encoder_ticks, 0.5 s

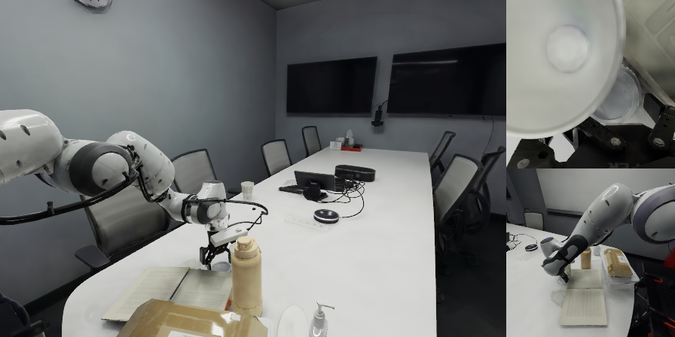R joints 5 77 -3 -60 -3 134 -63, 724 28 17, -4 -8 -100, -93 37 1, 88. Camera 111 -532 638, 81 53 -26, 55 -84 -1
2104,2926,2011,1370,2012,3578,1329,88

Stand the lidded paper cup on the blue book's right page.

2105,2924,2008,1365,2015,3582,1328,75
